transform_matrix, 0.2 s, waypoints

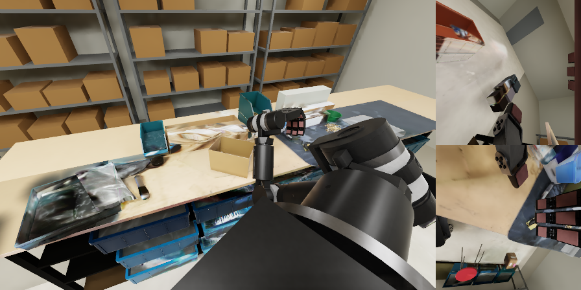R 417 -847 118, 55 -51 -67, -77 -61 -17, 71, tips -27 91 161, -14 164 189, -19 188 165, -17 206 136. L 404 480 60, 94 -1 -34, -12 -94 -32, 122, tips -34 -91 164, 70 -223 214, 65 -250 189, 62 -267 155. Base. Head -44 38. Camera 89 -40 655, 56 -55 -61, -70 -72 1
right matrix: 0.324 -0.773 0.546 0.417 -0.608 -0.612 -0.506 -0.847 0.725 -0.168 -0.668 0.118; gripper: 0.071; thumb: -0.027 0.091 0.161; index: -0.014 0.164 0.189; middle: -0.019 0.188 0.165; ring: -0.017 0.206 0.136
left matrix: 0.319 -0.124 0.940 0.404 -0.341 -0.940 -0.008 0.480 0.884 -0.318 -0.342 0.060; gripper: 0.122; thumb: -0.034 -0.091 0.164; index: 0.070 -0.223 0.214; middle: 0.065 -0.250 0.189; ring: 0.062 -0.267 0.155
base: 0.000 0.000 0.000
head: -0.766 0.663

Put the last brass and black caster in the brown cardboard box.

right matrix: 0.303 -0.781 0.547 0.379 -0.596 -0.603 -0.530 -0.907 0.744 -0.165 -0.648 0.095; index: -0.015 0.164 0.189; middle: -0.019 0.187 0.164
left matrix: 0.319 -0.124 0.940 0.405 -0.342 -0.940 -0.008 0.480 0.884 -0.318 -0.342 0.060
base: 0.000 0.000 -0.001
